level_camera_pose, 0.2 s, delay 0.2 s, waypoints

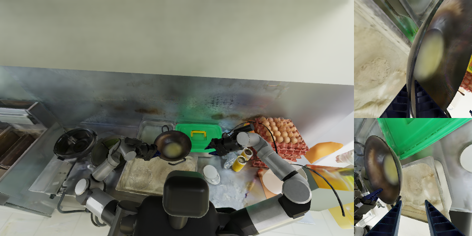R 198 809 465, -54 79 29, 68 62 -41, 40. L -120 909 496, 54 77 34, 58 -64 51, 9. Camera 1144, 0 73 68, 100 0 0
R550702366446579529568562459040 L470727374554577534558436551009

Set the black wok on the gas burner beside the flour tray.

R551701366445579529567562459040 L456727373548578541551437559000
